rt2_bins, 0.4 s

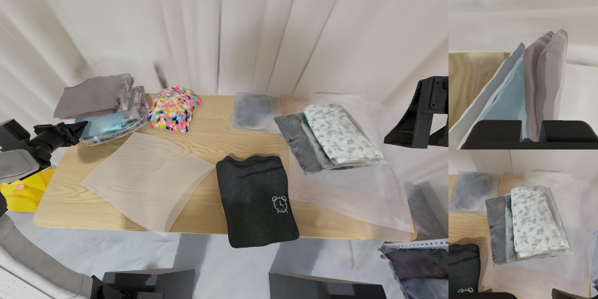R 303 -290 302, 65 1 -76, 0 -100 0, 73. L 498 554 91, 93 10 -36, 35 5 93, 0. Camera 98 46 571, 54 2 -84, 4 -100 0

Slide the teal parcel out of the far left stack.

0 128 128 128 128 128 128 2 121 122 104 122 142 132 255
